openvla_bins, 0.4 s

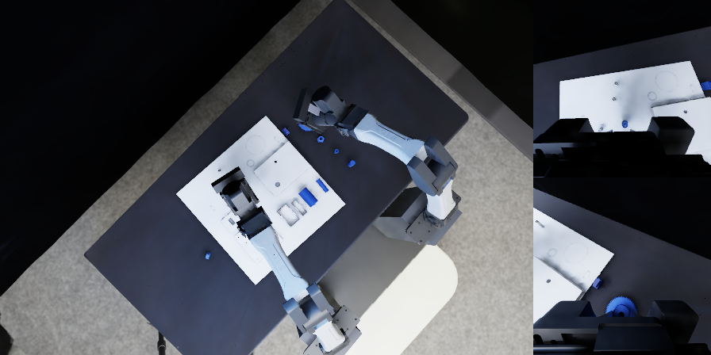R 136 -181 1418, -59 -11 80, 29 -95 8, 30. L -80 61 1372, -30 -39 87, 84 -54 5, 33. Camera 1428, 0 -8 -100

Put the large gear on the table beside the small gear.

129 129 131 128 128 129 71 130 122 150 128 128 129 114
